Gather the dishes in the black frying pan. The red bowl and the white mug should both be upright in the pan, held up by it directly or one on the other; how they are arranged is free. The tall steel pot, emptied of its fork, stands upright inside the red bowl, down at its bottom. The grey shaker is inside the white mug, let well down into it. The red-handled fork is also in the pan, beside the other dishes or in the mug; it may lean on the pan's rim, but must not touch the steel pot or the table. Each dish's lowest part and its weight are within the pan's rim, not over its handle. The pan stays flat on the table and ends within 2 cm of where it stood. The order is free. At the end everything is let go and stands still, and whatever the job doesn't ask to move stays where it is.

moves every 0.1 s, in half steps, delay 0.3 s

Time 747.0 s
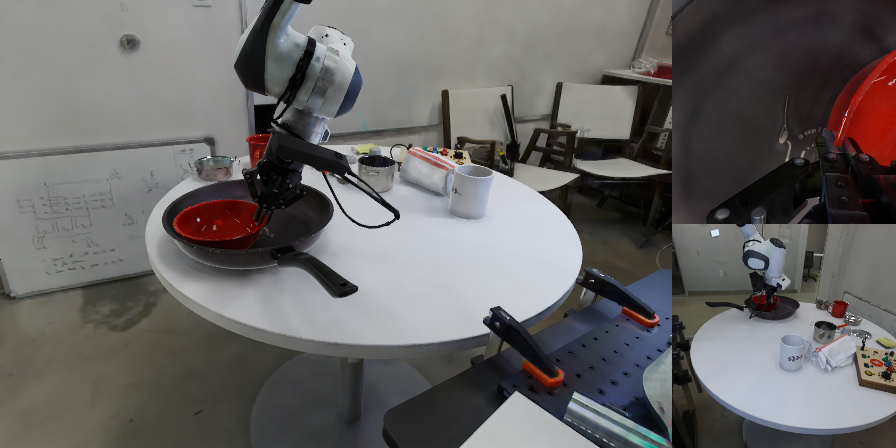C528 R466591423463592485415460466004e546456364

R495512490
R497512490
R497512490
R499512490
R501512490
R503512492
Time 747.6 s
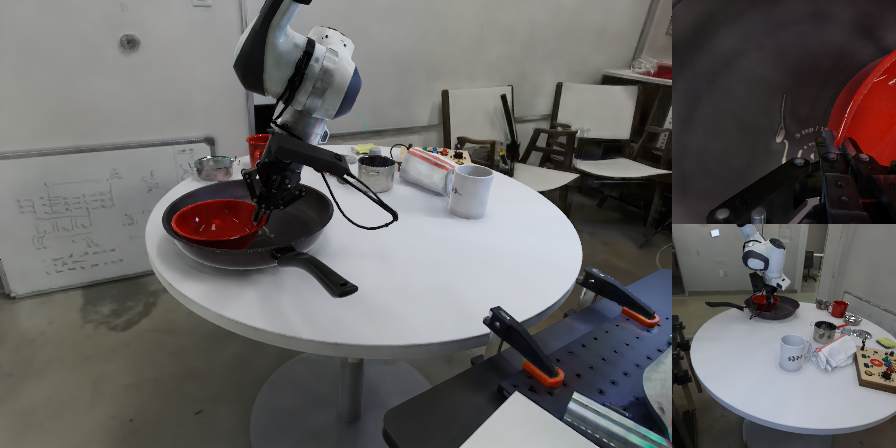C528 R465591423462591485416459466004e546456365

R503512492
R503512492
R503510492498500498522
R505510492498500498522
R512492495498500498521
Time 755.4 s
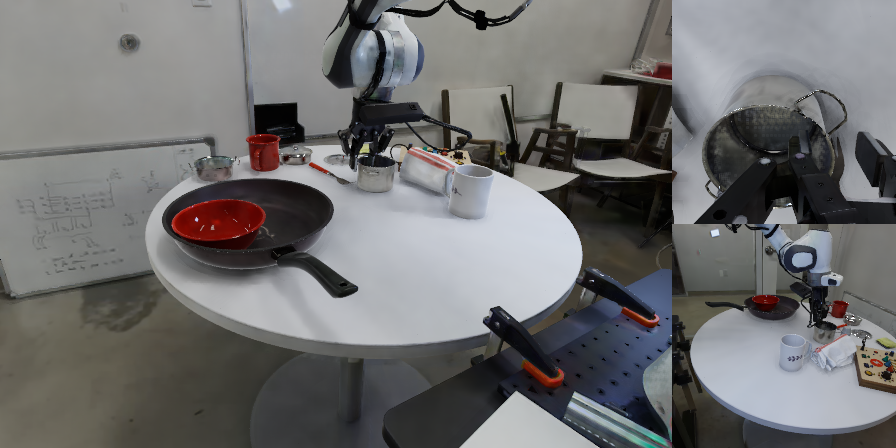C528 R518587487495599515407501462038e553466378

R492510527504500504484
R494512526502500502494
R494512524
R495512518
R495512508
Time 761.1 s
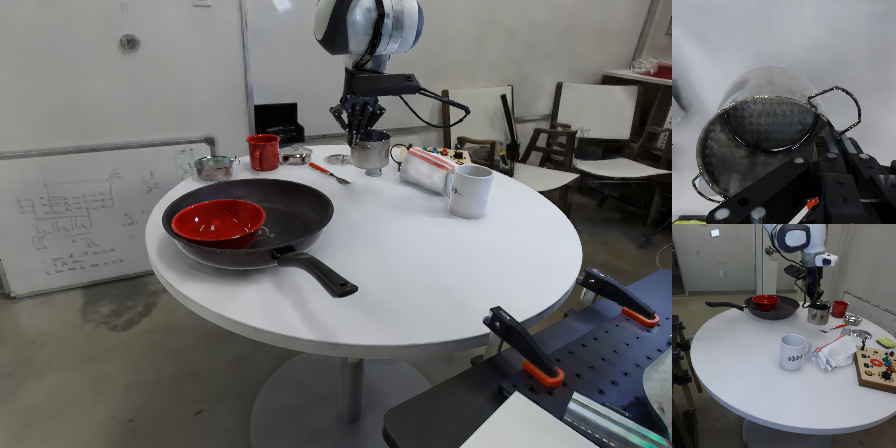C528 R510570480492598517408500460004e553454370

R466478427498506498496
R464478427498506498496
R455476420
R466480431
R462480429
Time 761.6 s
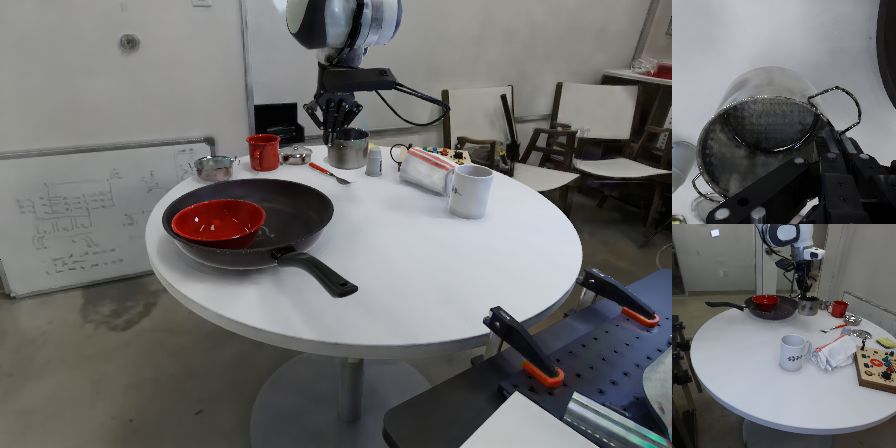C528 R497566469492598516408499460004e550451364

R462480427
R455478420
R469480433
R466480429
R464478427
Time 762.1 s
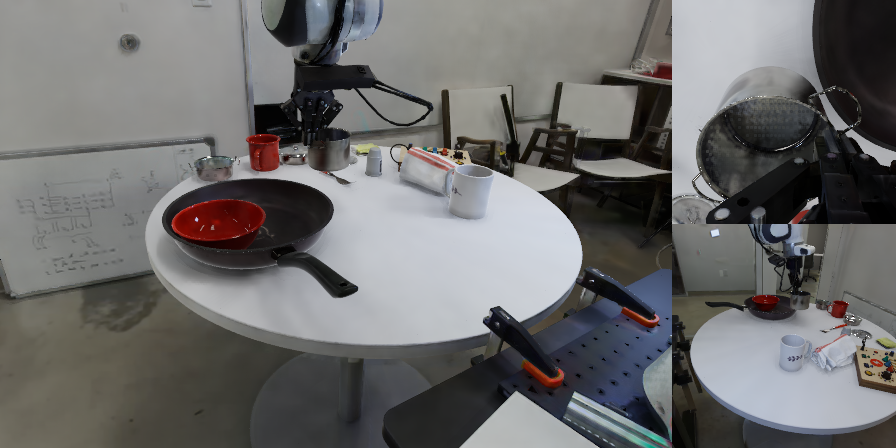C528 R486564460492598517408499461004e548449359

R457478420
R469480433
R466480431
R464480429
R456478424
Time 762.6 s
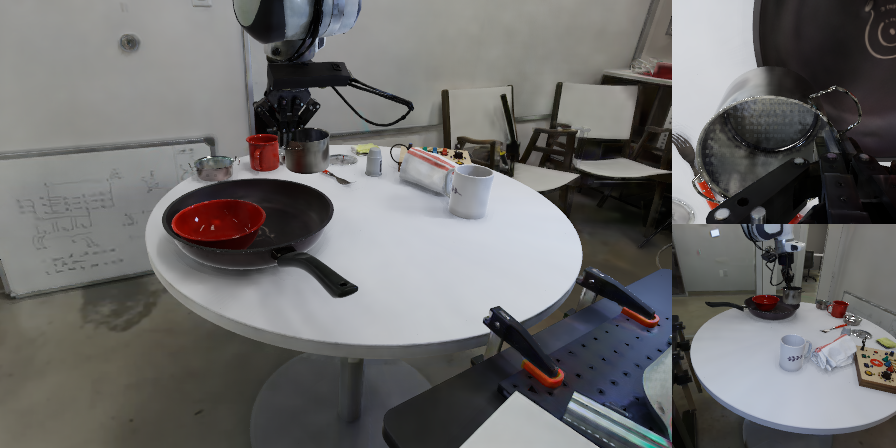C528 R475562450492598517408499461004e545447354

R467480437
R461478435
R457478436
R450476432
R460480445
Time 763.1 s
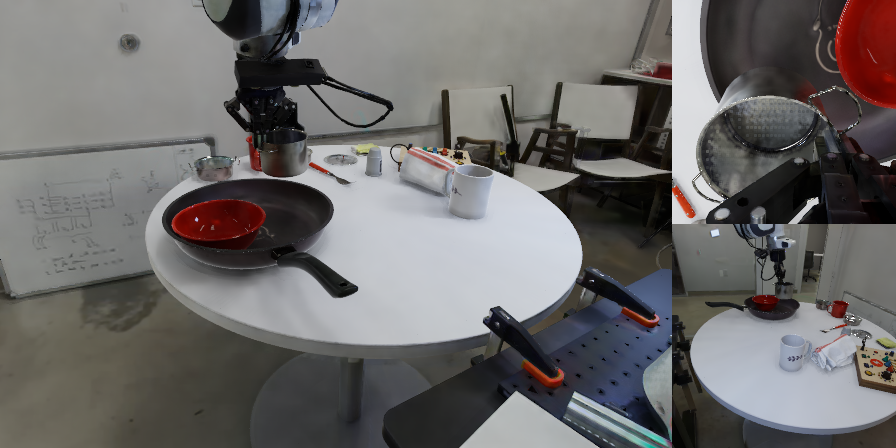C528 R465560440492598516408499461004e543447349

R457480440
R453482440
R443482433
R454486446
R449496444
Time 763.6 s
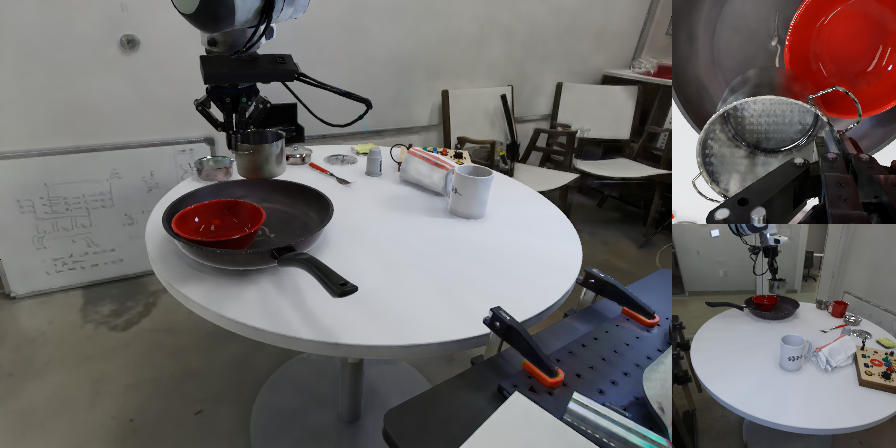C528 R456558430492598516408499461004e541446345

R447506443
R439512441
R442540445
R448562453
R466560471
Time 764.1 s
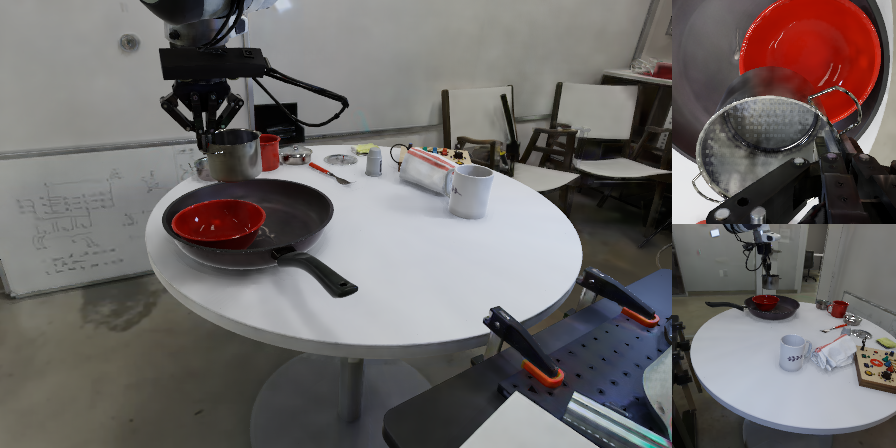C528 R446556420492598516408499461004e538447342

R481574488
R490580503
R494572505
R496570506
R494562503
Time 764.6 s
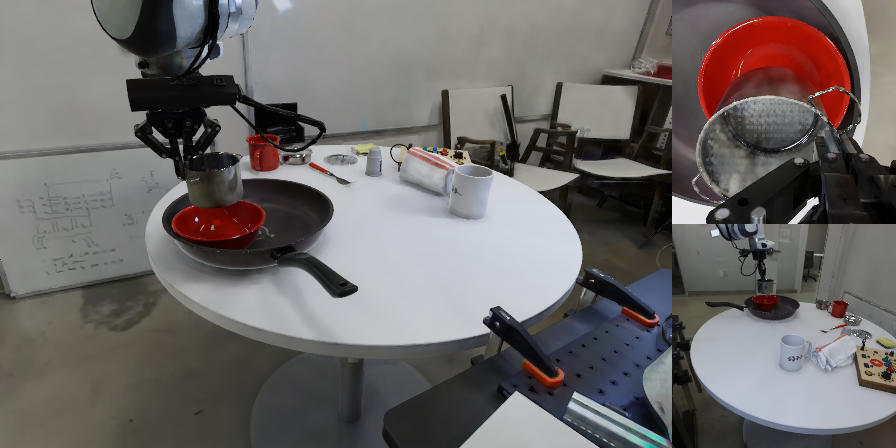C528 R439565413494599515408500461004e533453340

R492554501
R490546501
R490536499
R490530499
R490526497
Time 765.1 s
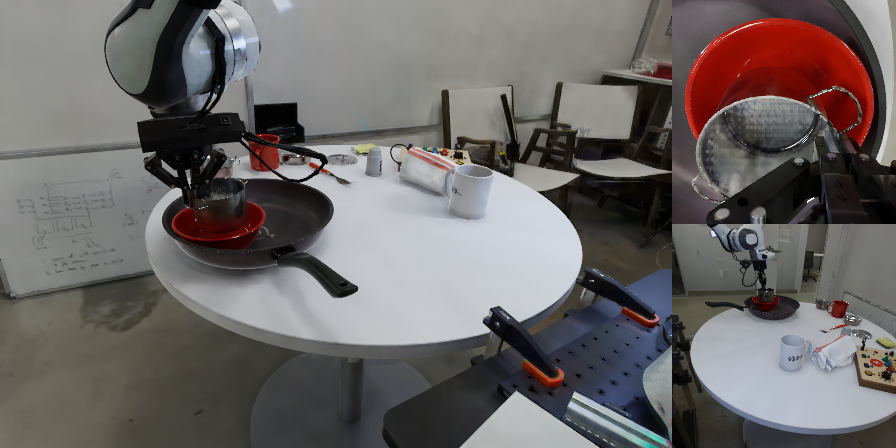C528 R440577414495599516408502461004e529459342

R490524497
R490524495
R490524495
R490522495500504504496
R490516495498504504496
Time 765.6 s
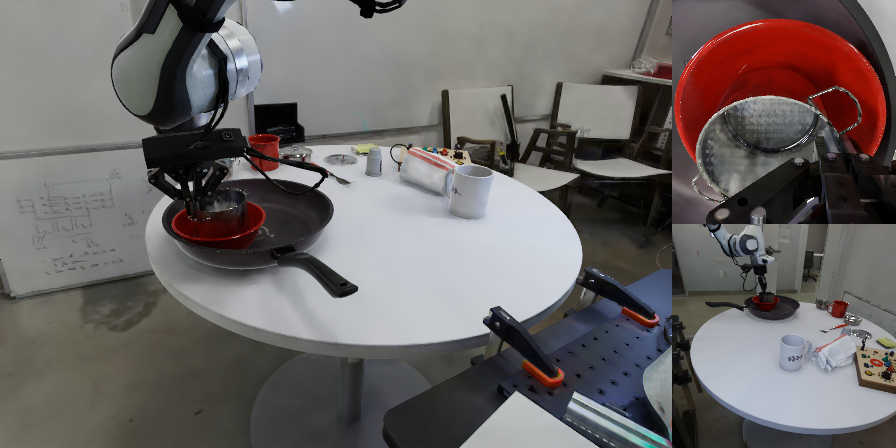C528 R441583414495598517408502461004e528462343

R490510495498504504496
R488506495498504504496
R490504495498504504496
R490504495498504504496
R492504495498504504496
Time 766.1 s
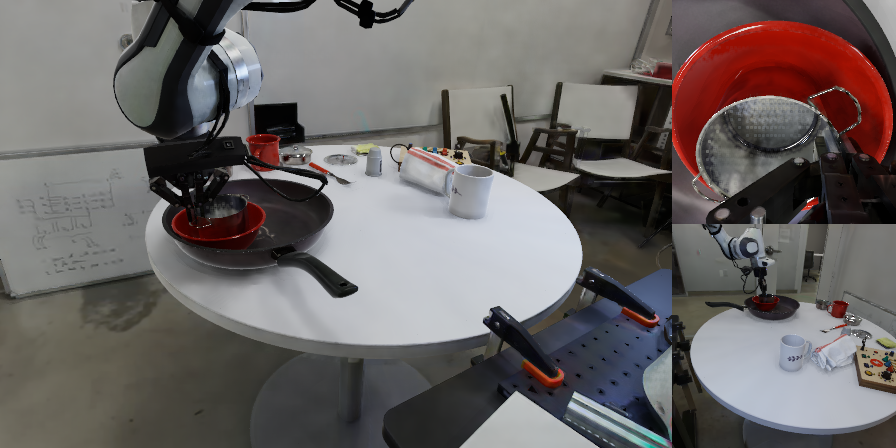C528 R441585415495598517408503460004e527463344

R494502496
R498502498
hold
hold
hold
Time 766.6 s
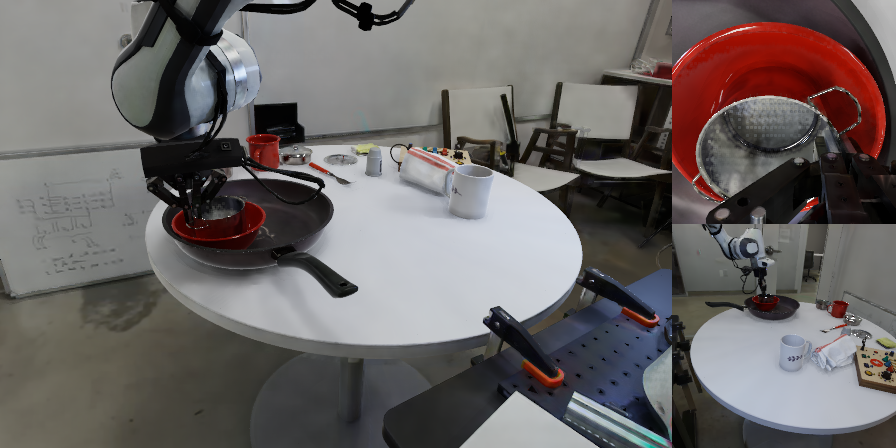C528 R439586414494599516408501462004e527464344

hold
R502498500500500500515
R502498500500500500515
R502476498500500500514
R502456498500500500505
R504414500504498500500
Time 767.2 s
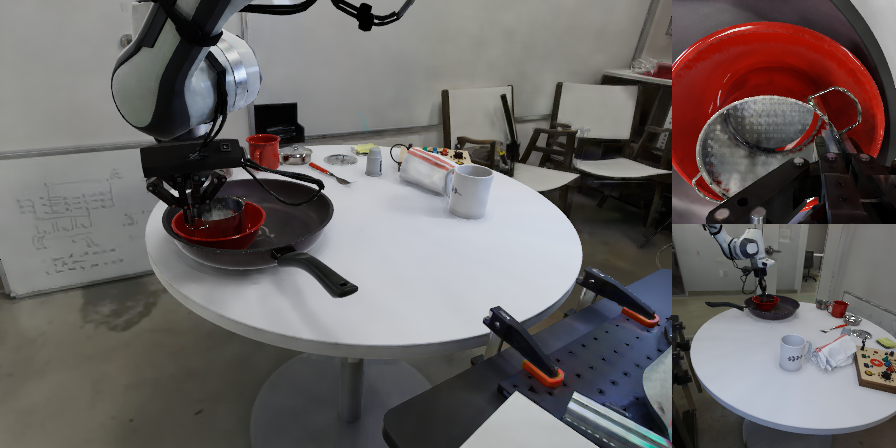C528 R439586414494599516407500462004e527464344

R510380501506496502500
R532384521508494501515
R559402535510492499515
R580428547510490497513
R574458532508490495500
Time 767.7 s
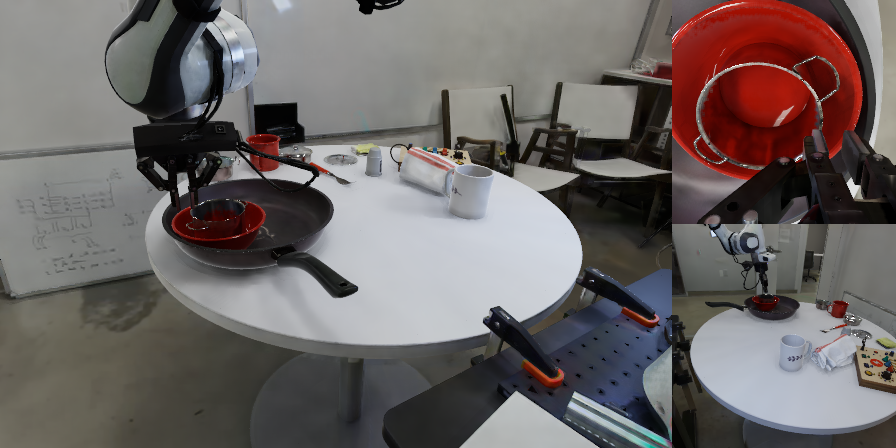C528 R436576416489598518407497462020e529460344

R575478540508490497500
R574488546510488497500
R579492559510488499500
R570492548508488499500
R570492550508488499500
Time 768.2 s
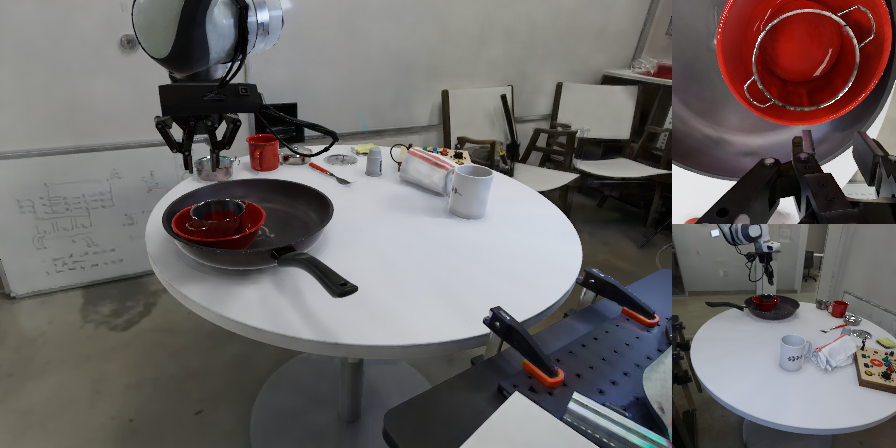C528 R444565425487597523408497461034e535452344

R570492550508488499500
R572494554510488501500
R561496539508488499500
R563496541506488499500
R563496543506488500500
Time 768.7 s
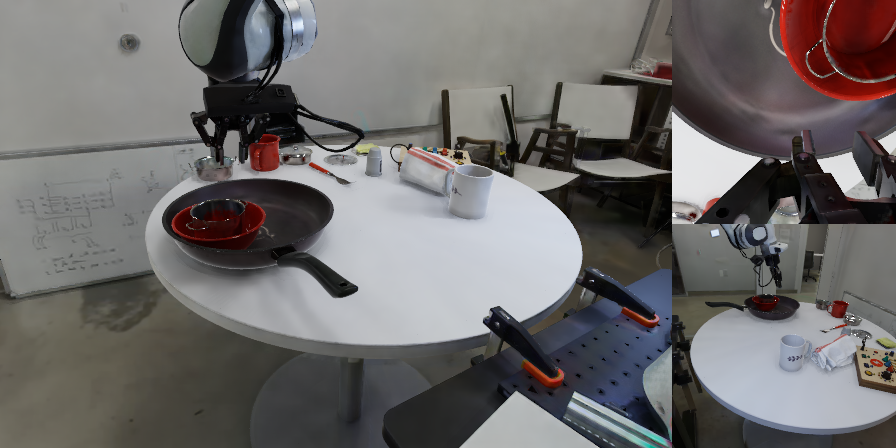C528 R454565438485595528409498458034e538451348

R566494554508486501500
R557494541506488500500
R559496543506488500500
R559496543506488500500
R562496551508488503500
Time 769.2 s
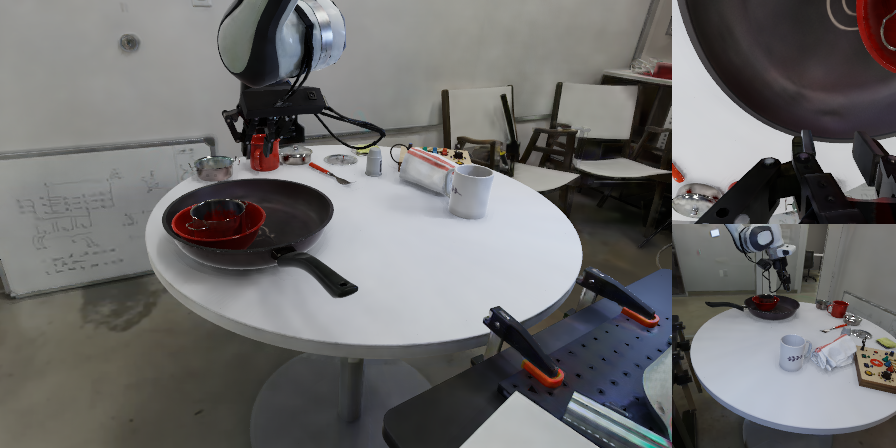C528 R464566450482593532410498456034e542451354

R553496539506488500500
R555498543506488500500
R554500545506488502500
R558502553506488502500
R551504542506490502500
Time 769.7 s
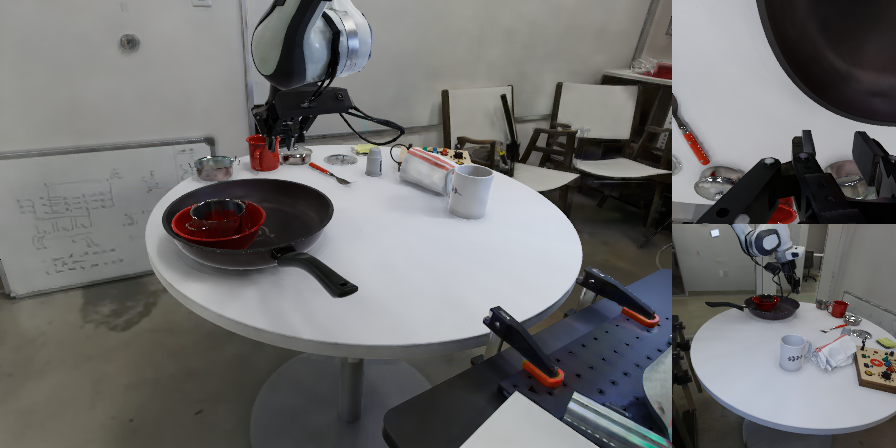C528 R473566462479591536412499453034e546451360

R552506549506490500500
R550508552508490501500
R551512558508488503500
R542510550506490500500
R544512556508490501500
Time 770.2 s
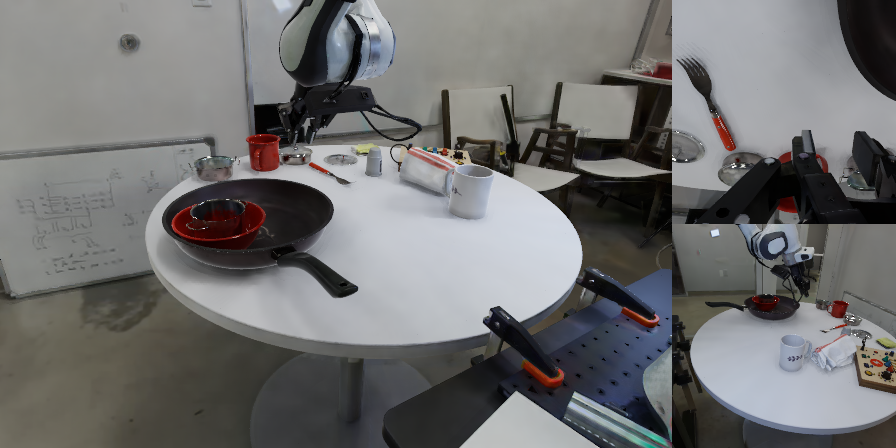C528 R483566473476589539413498450034e552452366

R543510564508490501500
R544510570510488503500
R535512559508490503500
R537514561508490503500
R531514557508490501500
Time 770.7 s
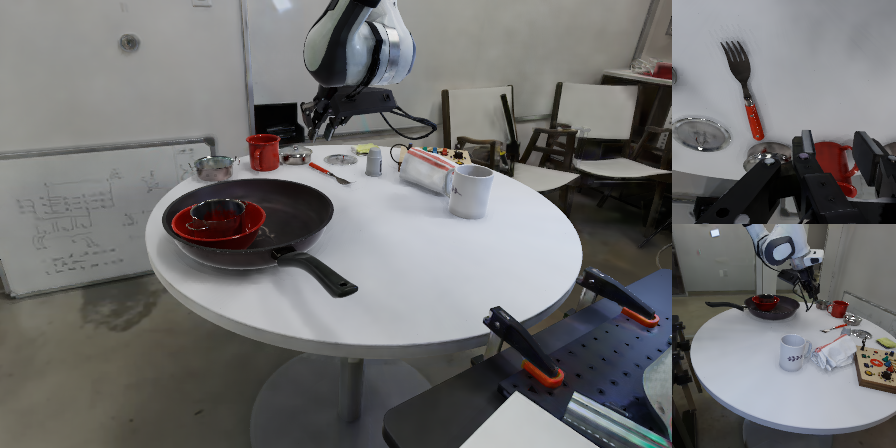C528 R492566482473587542414499448034e558453372

R526514554508490501500
R522514548506490500500
R517514540506490500500
R511514533506490500500
R508516527506490499500
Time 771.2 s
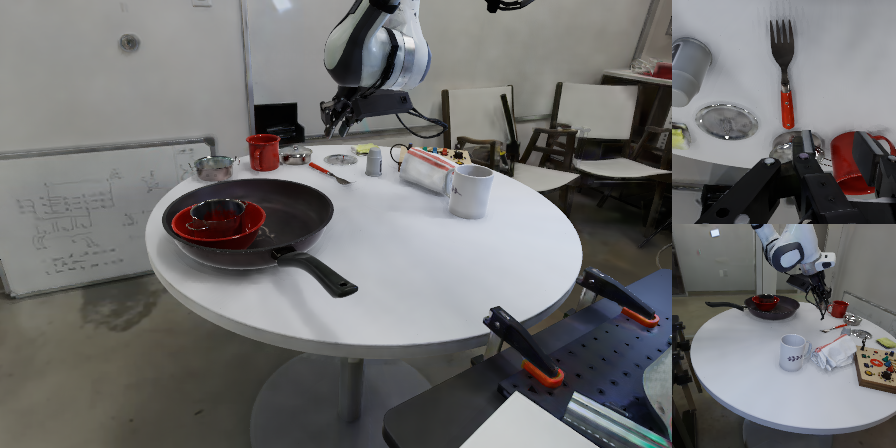C528 R501567494470584545416499446034e565457380

R504516522504492498500
R502516518504492498500
R502516518504492498500
R502516518504492498500
R505516516504492498500
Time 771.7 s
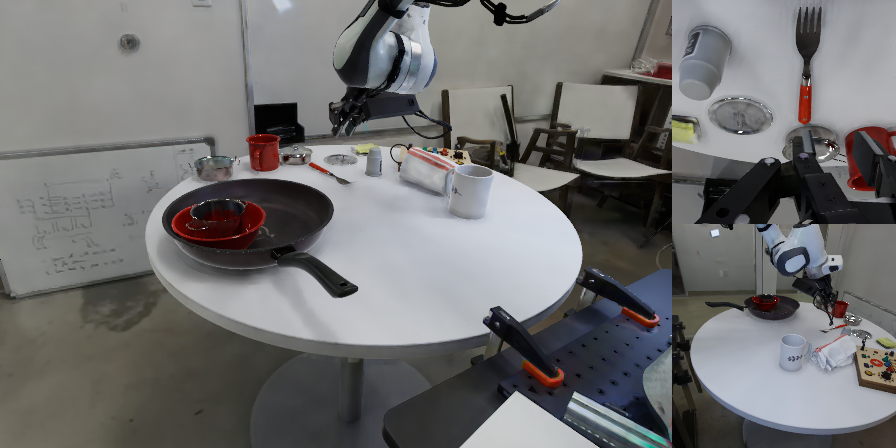C528 R505568500468583546417498445034e569461384

R501514512504492496500
R499512508504492496500
R496510504502492496500
R494510500502492496500
R494510500502492496500
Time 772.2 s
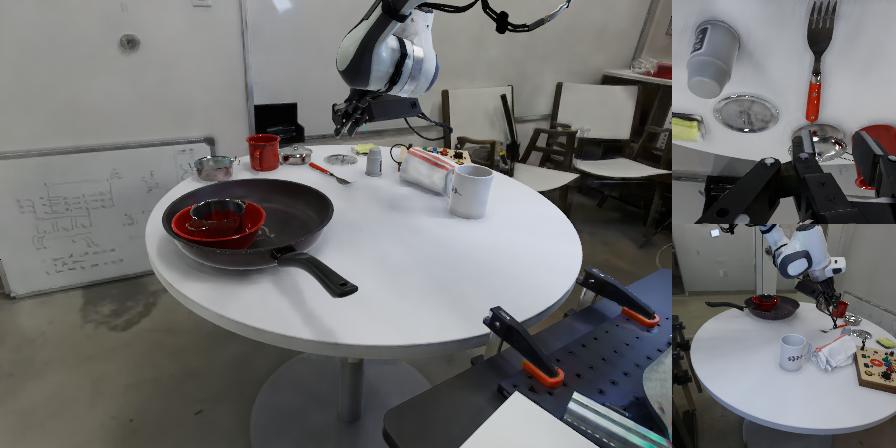C528 R506569503467582547417498444034e571463385

R496510500502494496500
R496510500502494496500
R498506500
hold
hold
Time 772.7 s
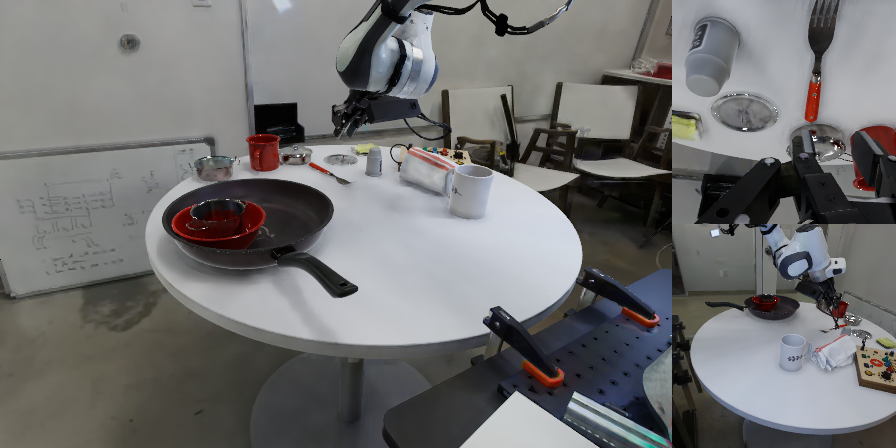C528 R506570503466582547418499443034e571463386

hold
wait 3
R493514507
R487528517
R477550530
R470570544
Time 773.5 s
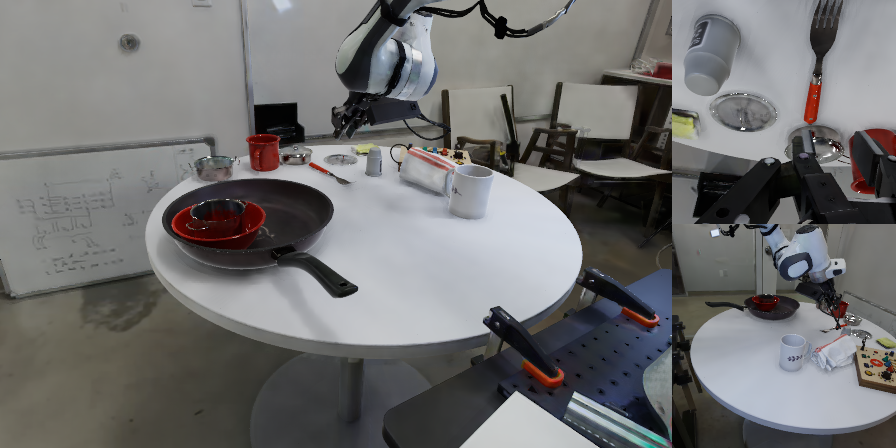C528 R506571503466582547419500441034e571464386

R475560538
R472566546498504500500
R472568550
R476552544
R474554542
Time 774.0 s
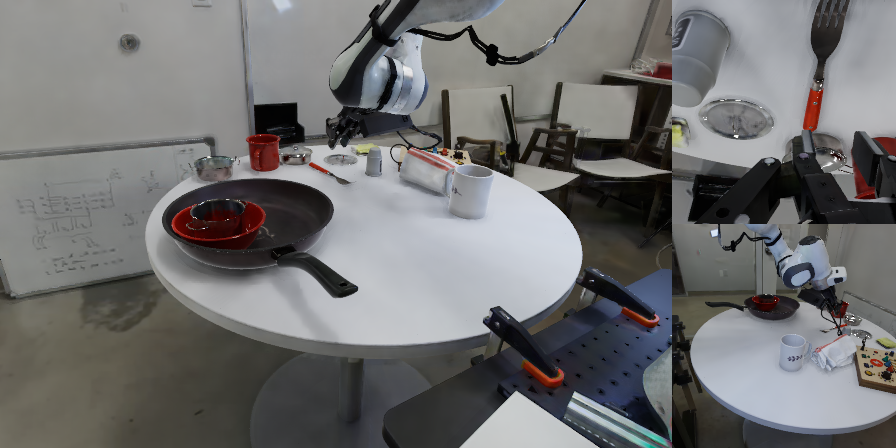C528 R502579507466581547419500441034e568473389

R477550538
R481540533
R484538529
R486534525
R488530521
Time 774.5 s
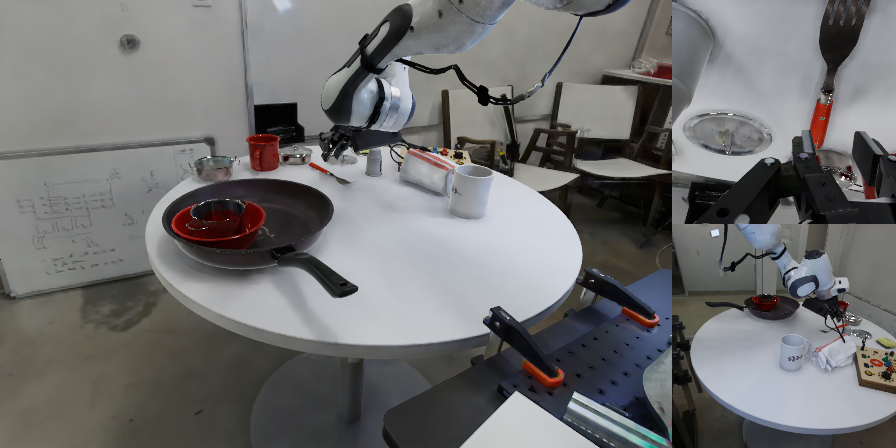C528 R498587512466581547419500441034e565486392

R488528519
R489526517
R491522515
R491522513
R493520511496504498500
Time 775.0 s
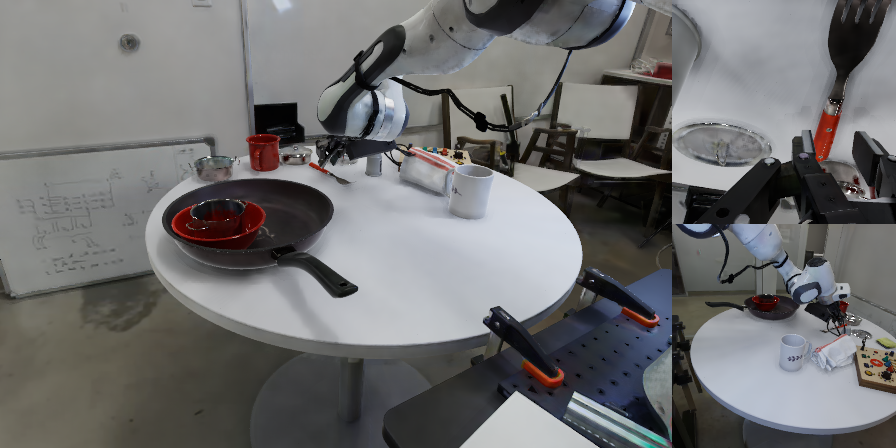C528 R496593516466581547419500441034e563496392

R493518509496504498500
R495514508
R496510504
R498506502
R500504500496504498500
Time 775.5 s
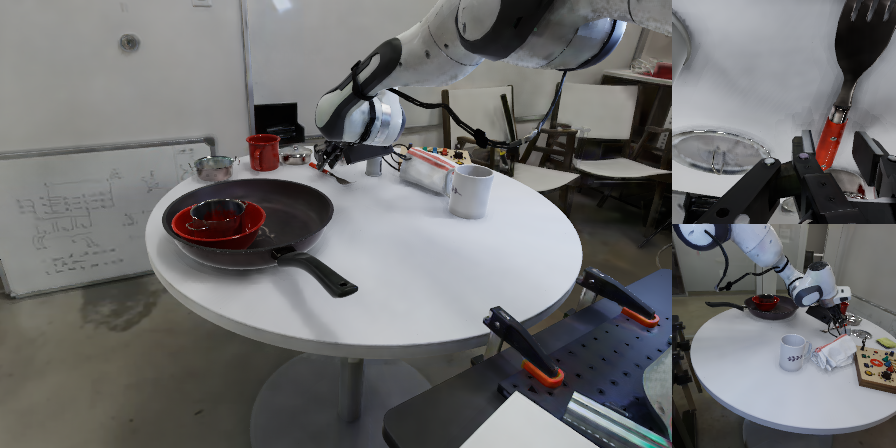C528 R495596518466581547419500441034e562502392

R500504500496504498500
R500504500496504498500
R500504498
hold
hold
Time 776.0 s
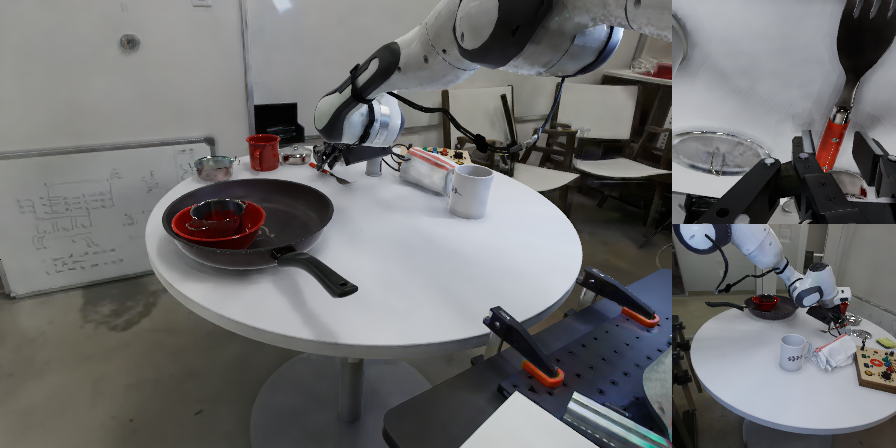C528 R495597519466581548419501441034e562505392

hold
hold
hold
hold
hold
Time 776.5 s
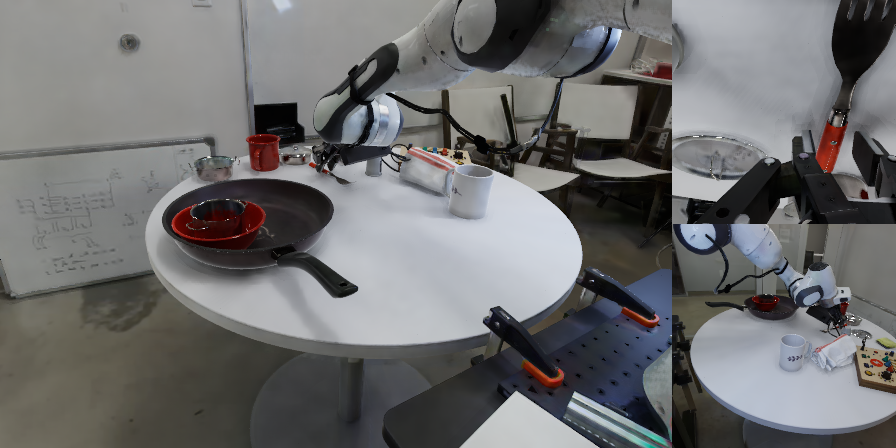C528 R494598518467582547418501442034e561505392

R500502500
R500504500
R500504500500500502465
R500502500500500502465
R500502502500500502468
R498500502500500502478
R498500502500500502486
R500500502500500502486
R500500500500500500486
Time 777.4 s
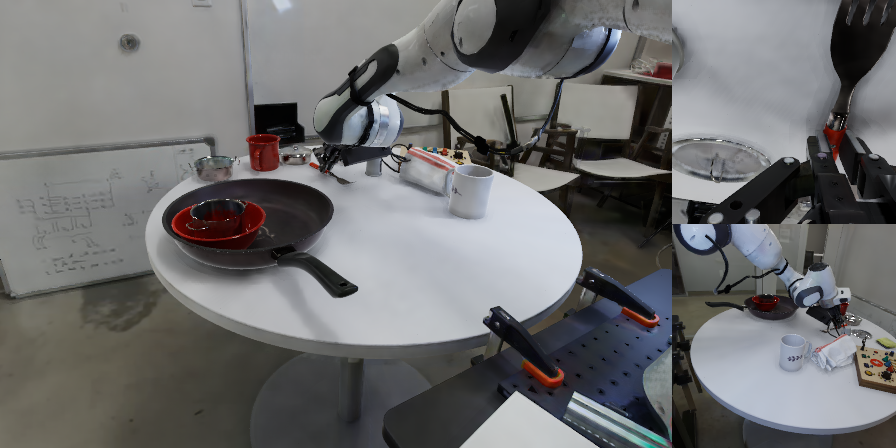C528 R495598518468582547418501442014e561505391

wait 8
R500486494
R503472488
R508438477500494500490
R515406465500488500490
R520374448498472500490
R526352432498460498490
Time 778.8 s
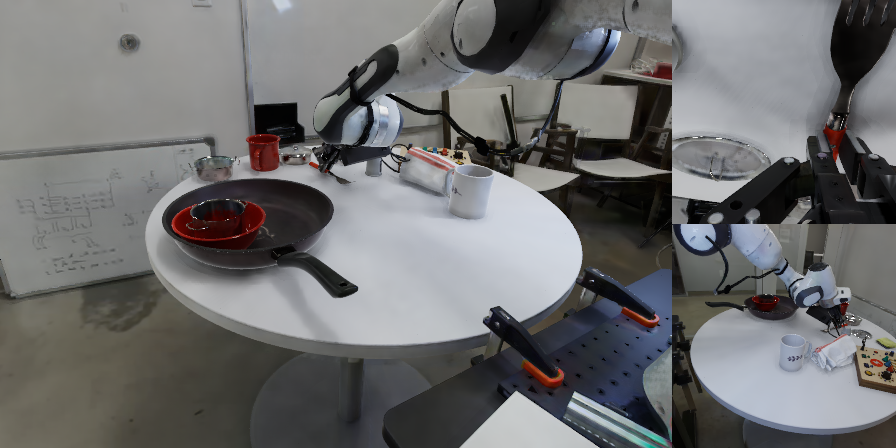C528 R494598519467582547418501442014e561506391

R513370411498454496490
R499400392499452492490
R486434380497454492490
R470464375497456492490
R466482379499458492490
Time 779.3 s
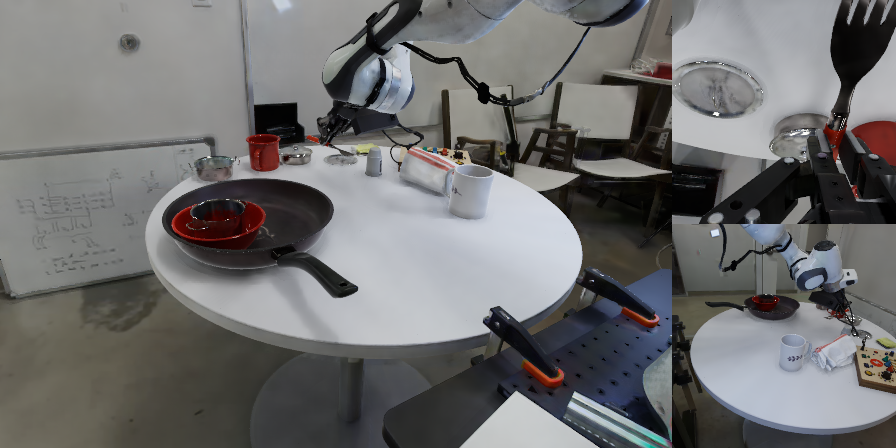C528 R494577515457580543428498431014e569486393

R464488383501460492490
R480492408501470492490
R479492412501470492490
R475492414501470492490
R468492407500466494490
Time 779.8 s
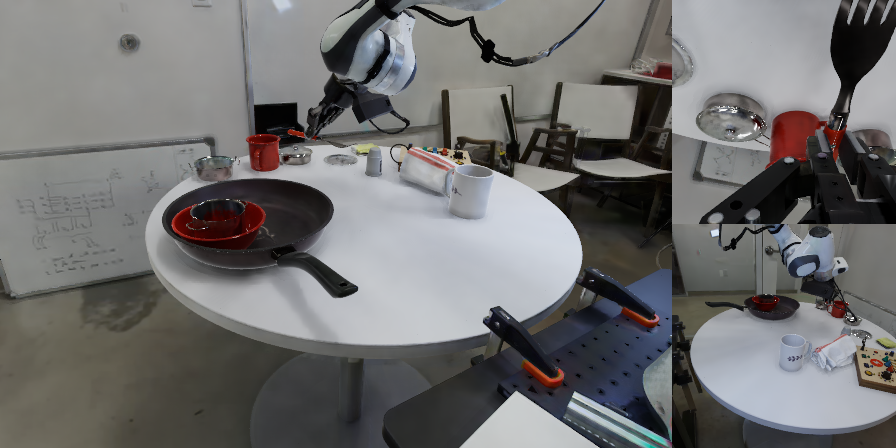C528 R485570499449580531446498416014e575473392

R478494424502474494490
R476494422502474494490
R475496418502472494490
R467494409502468494490
R480494426502474494490
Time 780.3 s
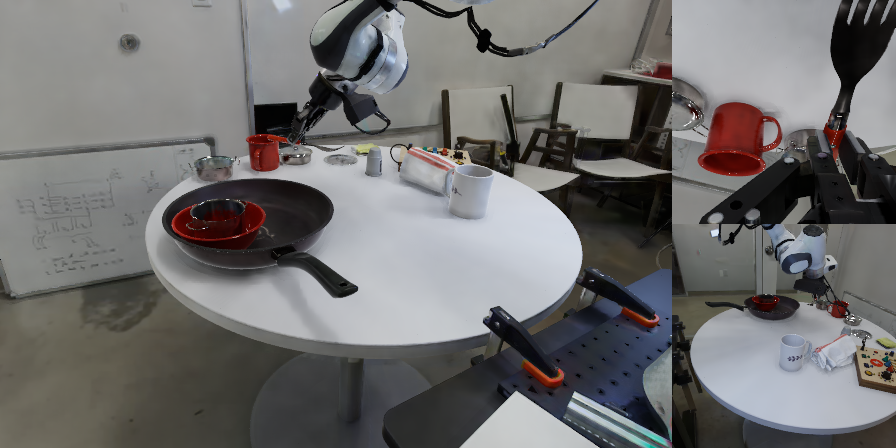C528 R476570487445581522460498408014e576471391

R478494424502472494490
R476494422502470494490
R467494413502468494490
R478494428502474494490
R476500426504472494490
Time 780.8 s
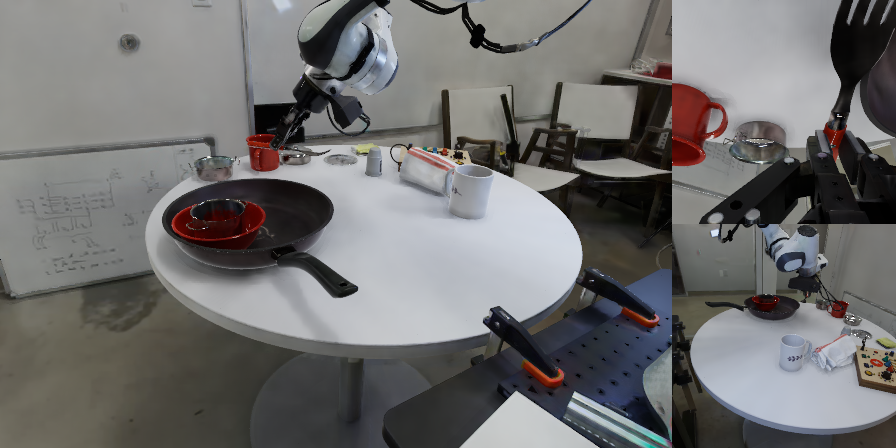C528 R467570475442581514475498403014e575470390

R472504423504470494490
R463508415504466494490
R473508434504474496490
R471524437504476496490
R469542437504476496490
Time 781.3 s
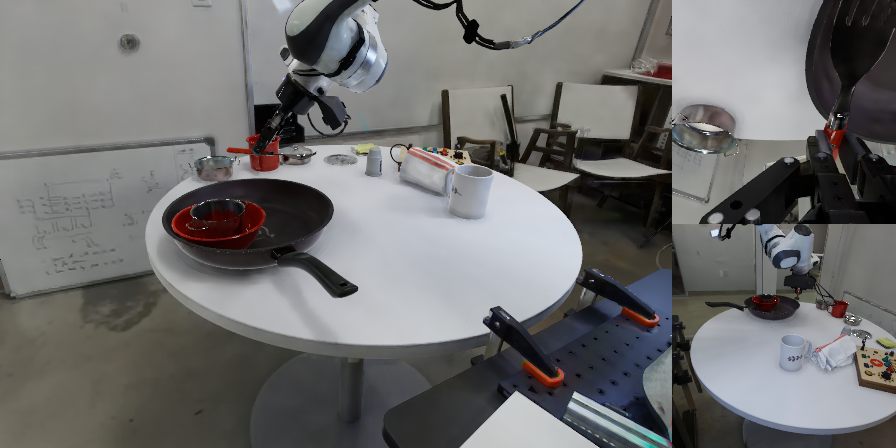C528 R459569463441581504491498400014e574469390

R478542450502480496490
R485562465502486498490
R492574481504492498490
R497564494504496498490
R498566502506498499490
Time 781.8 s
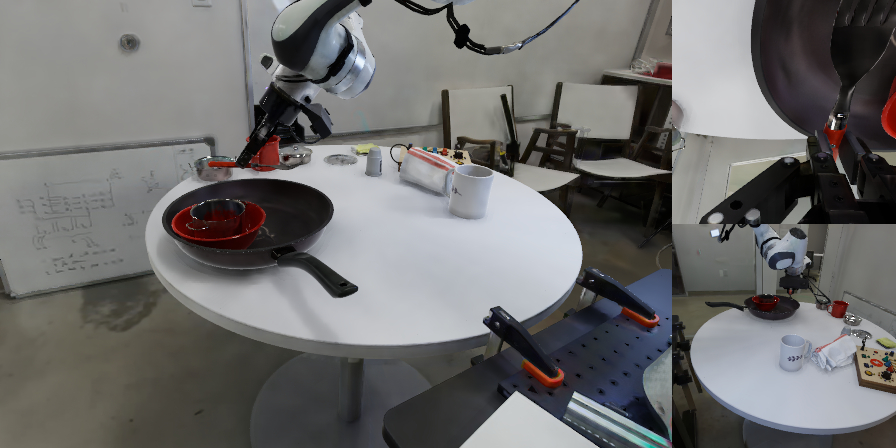C528 R453573452442581496504498400014e572471390

R498562506508498501490
R495548508508498501490
R495544508508498499490
R495540508508498499490
R496536506510498499490
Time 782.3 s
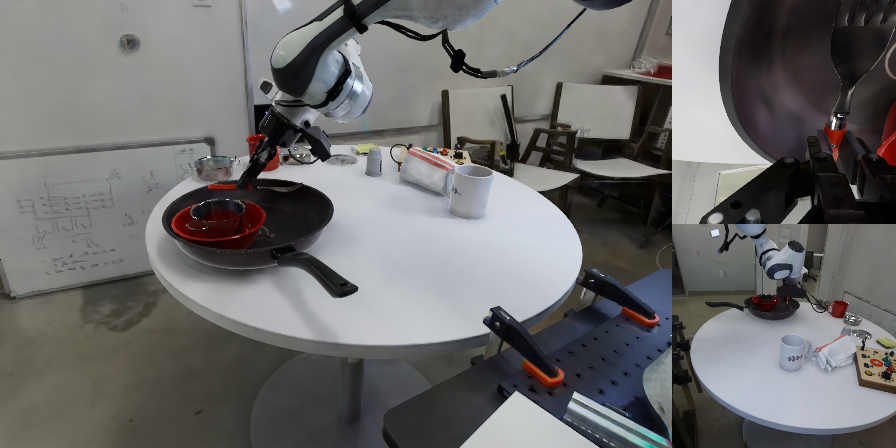C528 R453584450442581494505496400014e571477392

R496532506510498499490
R498528504510498499490
R498526506508498499490
R500526506508498499490
R500526506508498499490
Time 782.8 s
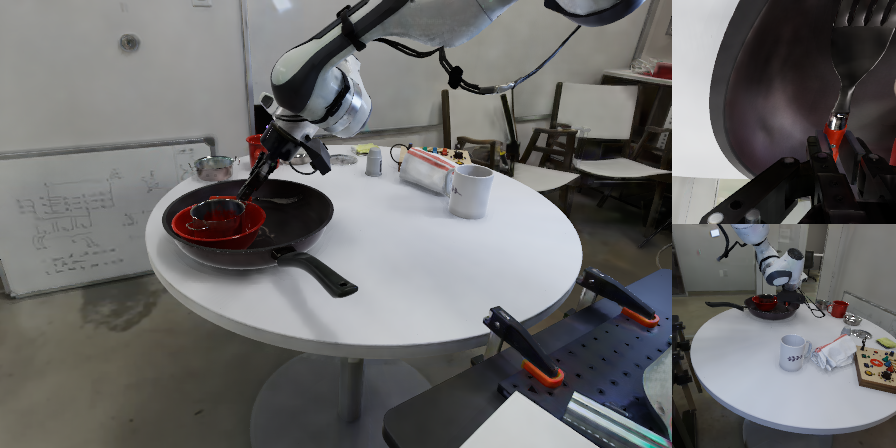C528 R453590450442581494506496400014e570482393

R500526504510498499490
R498520504510498499490
R498516504510498499490
R498510504508498497490
R498508506508498497490
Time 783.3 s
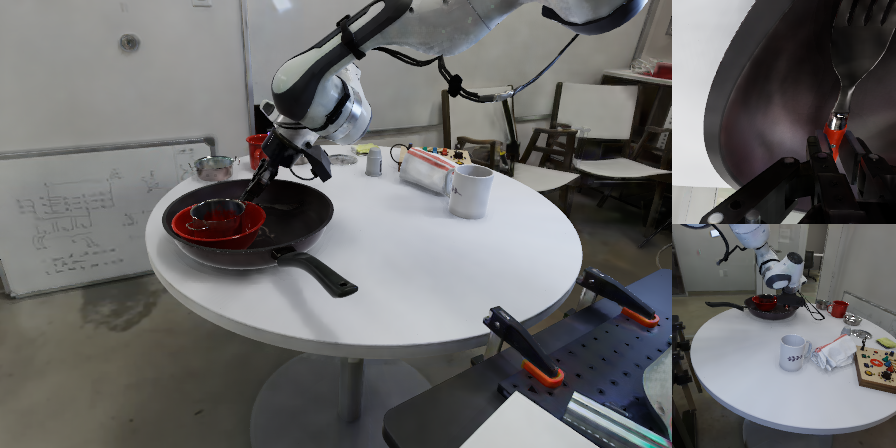C528 R453593450442581494506496400014e570484393

R498506506508498497490
R498506504508498497490
R500506502506498499490
hold
hold
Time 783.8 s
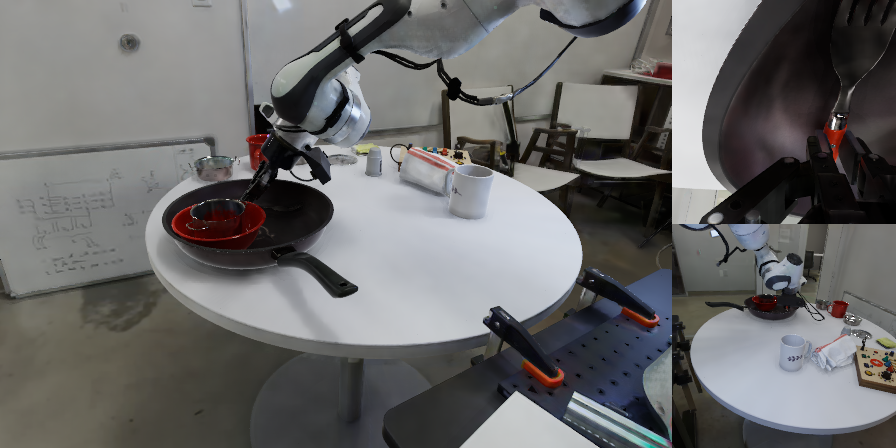C528 R453594450442581494506497400014e569485393

R504498502
R504496500
R502496500
R502496498
R502496498
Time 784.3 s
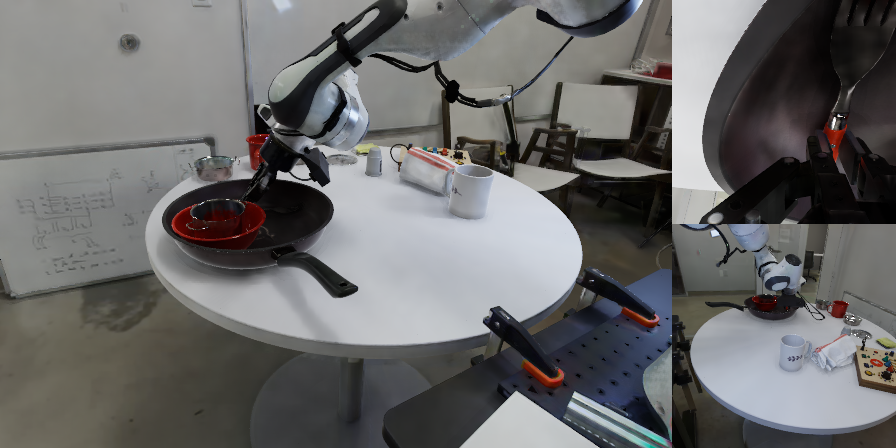C528 R452595450443582496507500400014e568485393

R502496498
R502496498
R502498496
R502498496
R502500496
R502500496
R502500496
R502500496
R502500496
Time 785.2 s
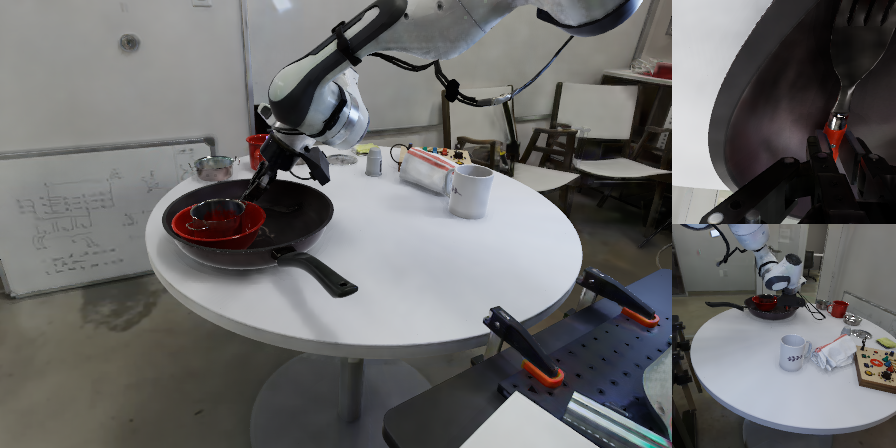C528 R452595451442582496506500400014e568484393

R502500496
R502500496
R502498496500500500514
R502498496500500500513
R502478498500500500513
R500458500500500500505
R518430501498506496513
R536408499497512492513
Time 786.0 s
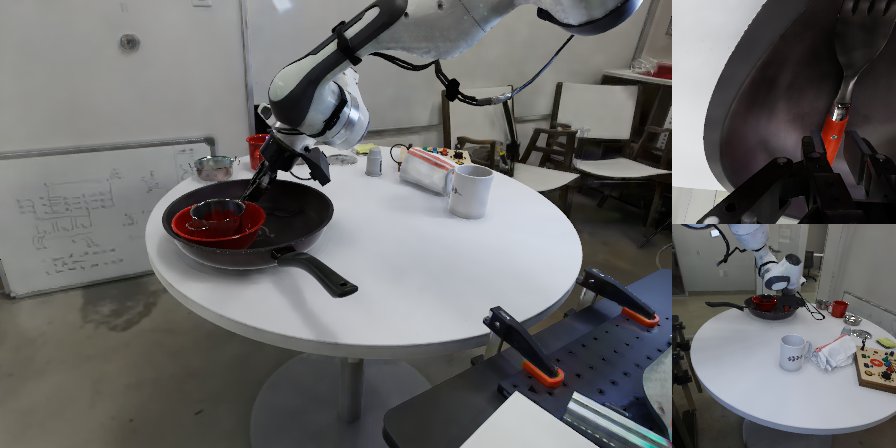C528 R453595450443582496507500400022e568484393

R564414497493518487511
R587428495491522483500
R603448495490526481500
R609466493490526481500
R609474491492524481500
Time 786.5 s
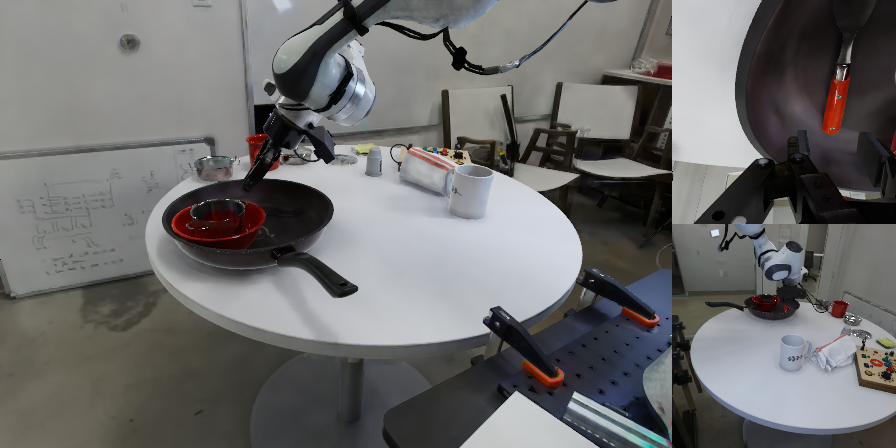C528 R456583452444583499502500400040e571474390

R605478491491524483500
R573482490493518487500
R571480492495518488500
R573480494495518488500
R583478495493520487500
